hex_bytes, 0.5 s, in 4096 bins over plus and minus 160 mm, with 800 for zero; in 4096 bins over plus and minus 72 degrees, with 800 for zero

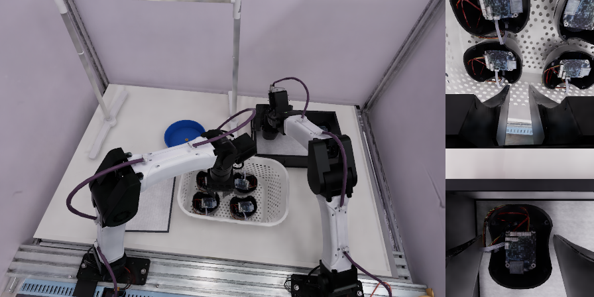R 211 831 676, 2 72 69, 100 0 -2, 78. L 10 766 358, -2 98 19, 100 2 0, 22. Camera 874, 2 83 56, 100 -3 0

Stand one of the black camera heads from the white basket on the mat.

9127F571380B84A8081CD7787F79108067FC81BC22
